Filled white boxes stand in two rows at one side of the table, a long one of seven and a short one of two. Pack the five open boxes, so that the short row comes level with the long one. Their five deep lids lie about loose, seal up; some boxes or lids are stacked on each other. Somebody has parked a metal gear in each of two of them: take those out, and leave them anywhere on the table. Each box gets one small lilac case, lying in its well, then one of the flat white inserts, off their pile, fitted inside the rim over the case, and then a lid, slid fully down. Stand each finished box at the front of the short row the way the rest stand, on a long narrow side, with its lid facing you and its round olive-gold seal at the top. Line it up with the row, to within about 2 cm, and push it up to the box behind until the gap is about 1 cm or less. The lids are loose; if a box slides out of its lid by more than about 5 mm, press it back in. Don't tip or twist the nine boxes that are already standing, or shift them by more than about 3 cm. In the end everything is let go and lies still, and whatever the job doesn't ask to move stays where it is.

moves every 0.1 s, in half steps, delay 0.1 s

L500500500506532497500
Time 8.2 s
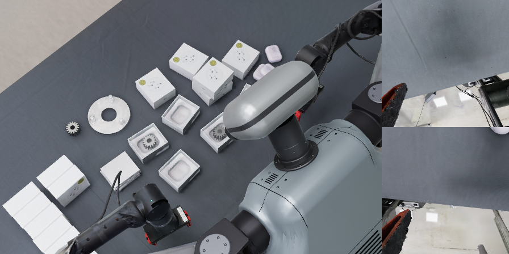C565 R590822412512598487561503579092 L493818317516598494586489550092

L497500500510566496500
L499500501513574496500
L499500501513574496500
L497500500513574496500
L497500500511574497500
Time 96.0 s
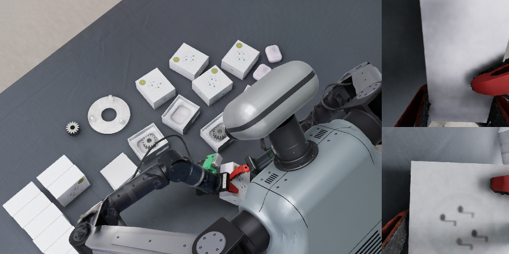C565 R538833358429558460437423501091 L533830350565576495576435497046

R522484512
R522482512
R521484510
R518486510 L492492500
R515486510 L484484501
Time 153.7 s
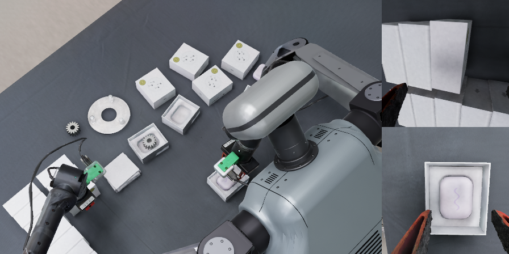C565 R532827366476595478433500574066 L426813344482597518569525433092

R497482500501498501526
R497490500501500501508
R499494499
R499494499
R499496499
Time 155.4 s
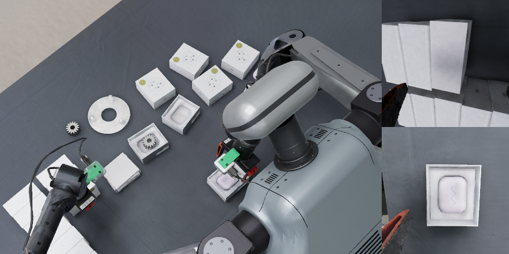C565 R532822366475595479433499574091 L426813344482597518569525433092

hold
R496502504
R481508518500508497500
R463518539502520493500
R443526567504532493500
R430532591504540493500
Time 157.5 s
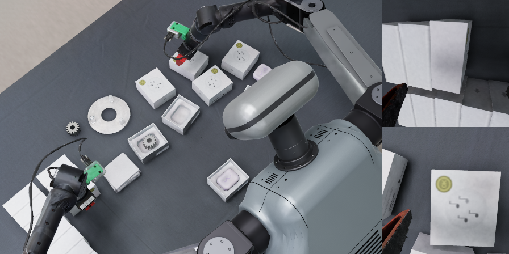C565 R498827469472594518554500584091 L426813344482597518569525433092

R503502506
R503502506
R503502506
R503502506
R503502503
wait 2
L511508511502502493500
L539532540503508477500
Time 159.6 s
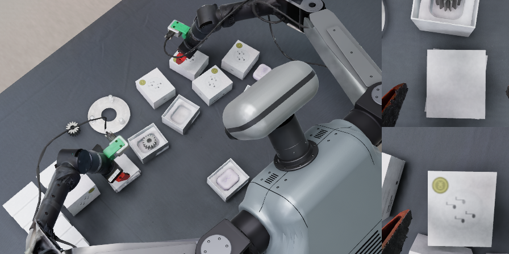C565 R498827470472594518554500584091 L450829371531590530570500429092

L501572496
L506542500
L501510504
L498496507
L497496506
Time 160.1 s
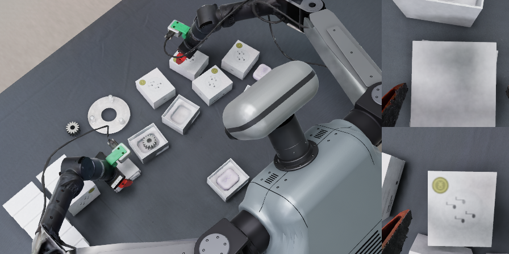C565 R498827470472594518554500584091 L451839370532590529570498429092

L497496506
L499498504
hold
hold
hold
L499500501500500500460
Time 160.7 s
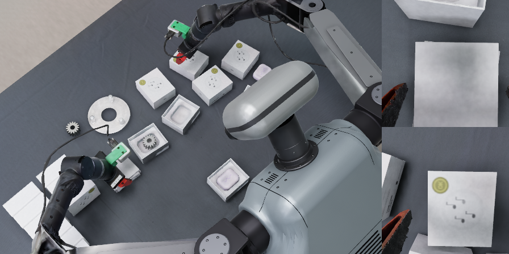C565 R498827470472594518554500584091 L451839370531590529570499429092

L500500500500500500460
L500500500500500500460
L500500500500500500460
L500500500500500500460
L500500500500500500460
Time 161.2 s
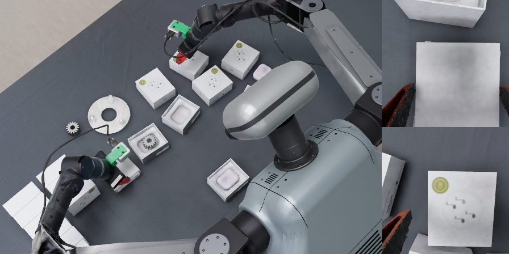C565 R498827470472594518554500584091 L451839370531590530570499429076

L500488500
L500476500
L499472499
L500484494
L500496492
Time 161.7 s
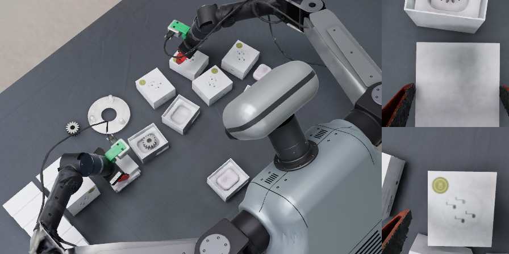C565 R498827470472594518554500584091 L450835372530590531570501428076

L502500493
L503500494
L503500494
L503500494
L501500496
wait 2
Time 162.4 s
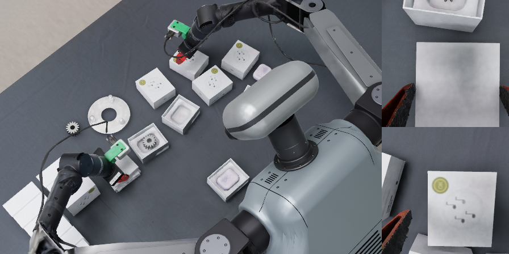C565 R498827470472594518554500584091 L450834371531590530570500428076

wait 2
L521462505497502497490
L562396506492504497490
L571376507492508500490
L542430503499508501490
L513490499
L503506497
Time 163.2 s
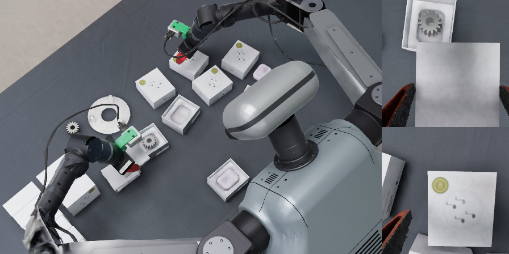C565 R498827470472594518554500584091 L460817371533591524568495427076

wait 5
L506504500497502500490
L527512499494502500490
L552524496490504501490
L585534495489510503490
L606536494487512504490
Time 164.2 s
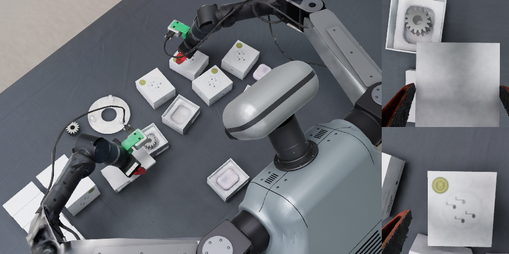C565 R498827470472594518554500584091 L468821369532593518568491427076

L622536490487512504490
L632532489489512506490
L637526486494510506490
L640518486499508504490
L637508483503506500490
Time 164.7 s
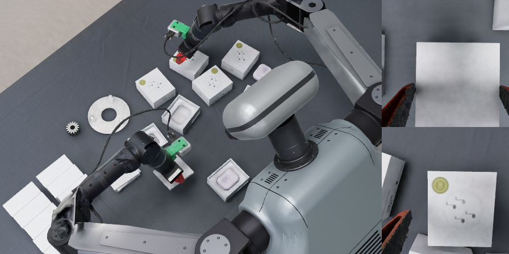C565 R498827470472594518554500584091 L498829365528596509566487426076

L630498485507504499490
L618490486509502497490
L605486487510502496490
L588484490510500493490
L568484492509500494490
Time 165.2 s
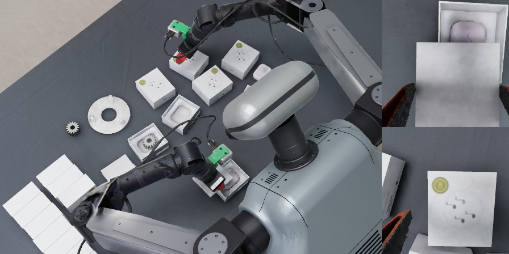C565 R498827470472594518554500584091 L524828361530594515568490427076

L540488498506500497490
L518494502
L504498501
hold
hold
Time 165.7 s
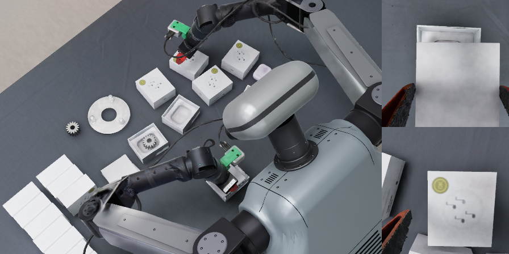C565 R498827470472594518554500584091 L529826360531593517568490427076

hold
L504510504
L510528513
L513534513
L507520510
L500504506
L499500504
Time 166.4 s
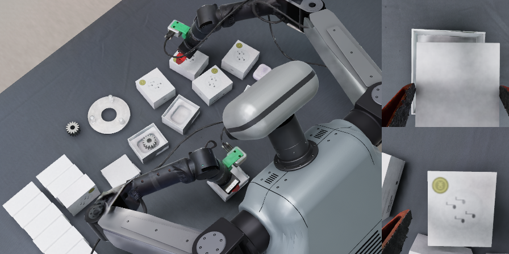C565 R498827470472594518554500584091 L531831362532593517568490427076

L499502504
L499502504
L499500504
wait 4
L501504504
L501510507
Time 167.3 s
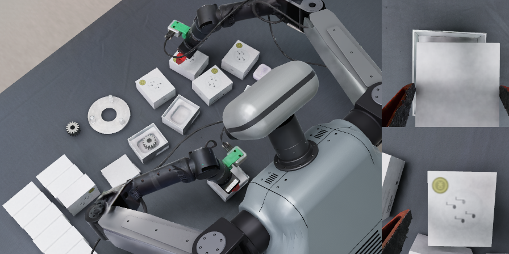C565 R498827470472594518554500584091 L531831362532593517568490427076

L503514509
L506514506
L507508507
L507504507
L507502507
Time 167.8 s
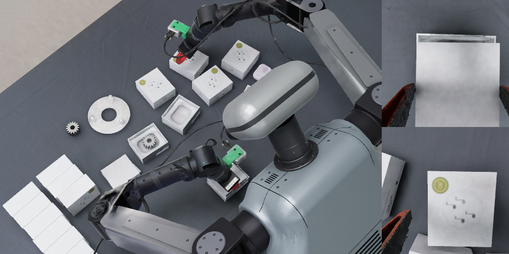C565 R498827470472594518554500584091 L531833365531594517568491427076

L506500509
L506500509
L506500506
L504502504504502501490
L504504501507502504490
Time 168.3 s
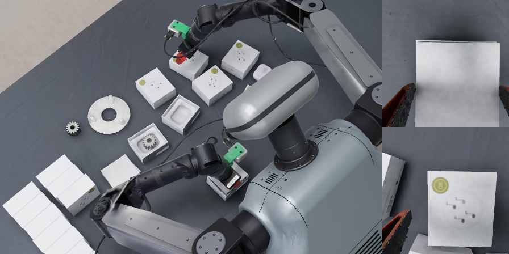C565 R498827470472594518554500584091 L532834367531594518568492427076

L504506499508502506490
L507506493508502506490
L507504493506502503490
L507504493504502496490
L506502494504502493490
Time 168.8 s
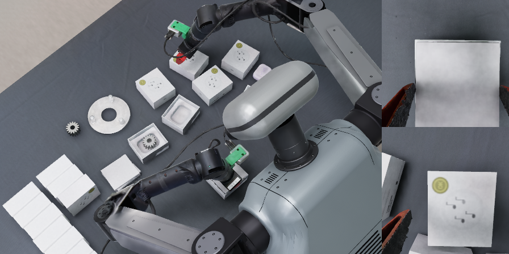C565 R498827470472594518554500584091 L532835367527593524567500426076

L503504492503500494490
L500502492503500494490
L502500493503500494490
L500502492503500494490
L500502492504500493490
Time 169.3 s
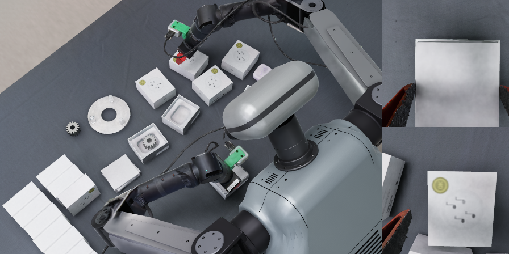C565 R498827470472594518554500584091 L532835367530591527567500425076

L500502492501498496517
L500500492500498497517
L502500493499500499514
L501500496
L501500496
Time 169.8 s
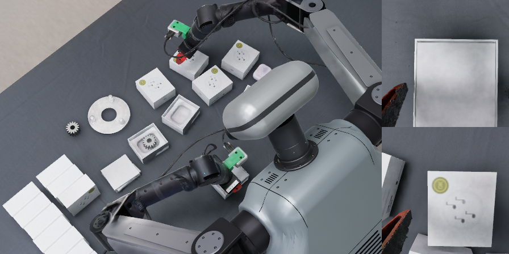C565 R498827470472594518554500584091 L532835367532590528567500426091

L501500496
hold
L501488499
L501476499
L500468500
L499480501
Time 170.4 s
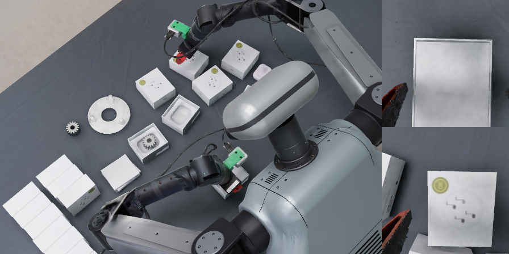C565 R498827470472594518554500584091 L532832366532590528568499426091

L501480501
L503474500
L503466503
L503468503
L501468501
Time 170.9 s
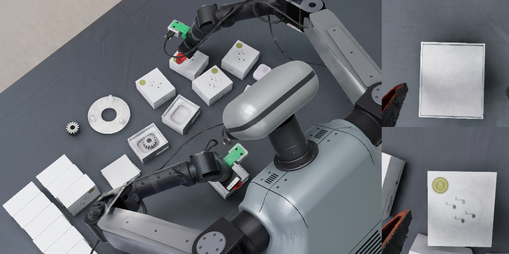C565 R498827470472594518554500584091 L532826366532590528568499426091

L501476501
L501488501
L503496500
hold
L504498499
L504498499
hold
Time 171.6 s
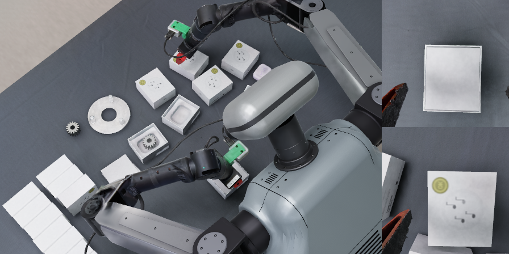C565 R498827470472594518554500584091 L532823366532590528567499426091

hold
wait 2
L492502497499496499500
L468504484492486497500
L435508468485472493500
L403508452480458491500
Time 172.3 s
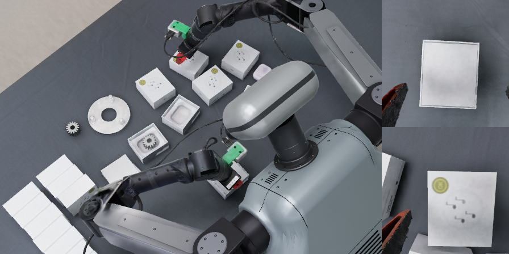C565 R498827470472594518554500584091 L528823363533591526573493432091

L383504438476444490500
L378496426473436487500
L382488422476432484500
L392480421479430484500
L408474425482434484500
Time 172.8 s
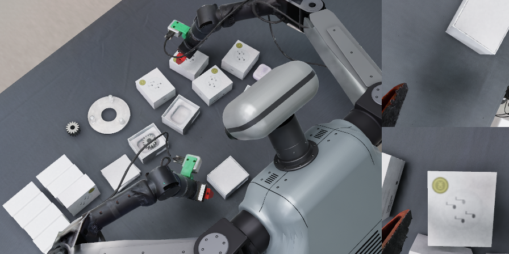C565 R498827470472594518554500584091 L503821346533591523594471481091

L426472438487442487500
L445478453493452490500
L468486470496470493500
L483494486497488497500
L494496497
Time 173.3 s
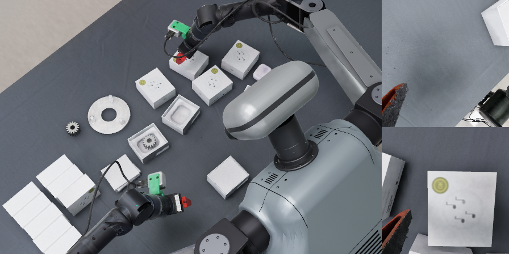C565 R498827470472594518554500584091 L492817336532591527592463514091

hold
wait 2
R499512499507500496500
R494532497520500486500
R494538491521500485500
R488530476509496492500
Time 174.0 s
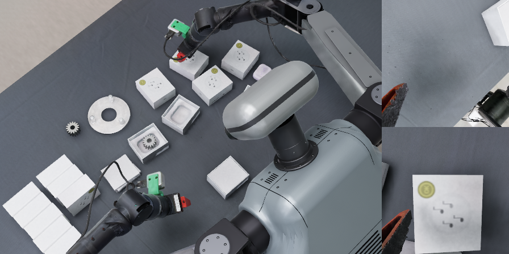C565 R499830472478593529555487582091 L492817336532591527592463514091

R493514482
R499504496
R503502503
R503502503
R503502503
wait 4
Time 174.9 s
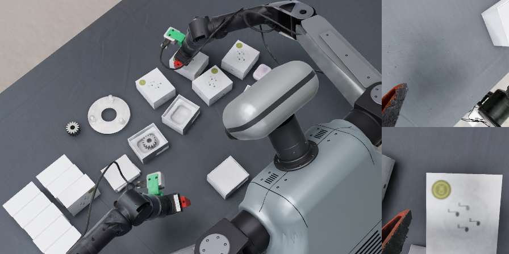C565 R497832469478593529554486583091 L492817336532591528592463514091

R501510501
R501516501
R503522500
R503522500500502500500
R504516504
R506510509
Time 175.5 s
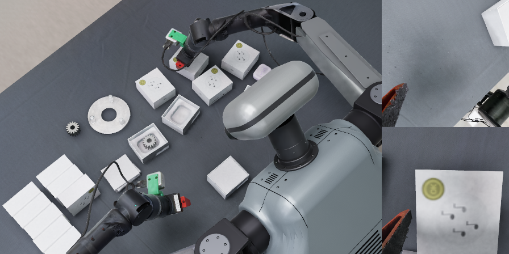C565 R499836471480593530555485582091 L492817336532591528592463514091

R506504511
R507502513
R506506509497500503500
R504510507496500504500
R503514503493502504500
